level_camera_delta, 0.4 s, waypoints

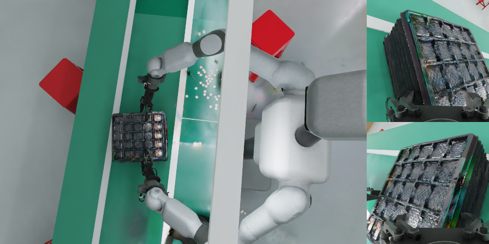R -231 1340 253, -30 61 -73, -40 61 68, 89. L -224 1343 37, -35 61 71, 27 -67 70, 89. Camera 1476, 0 99 16, 100 0 0

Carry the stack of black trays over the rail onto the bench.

R560470470494497500500 L560460520500501501500
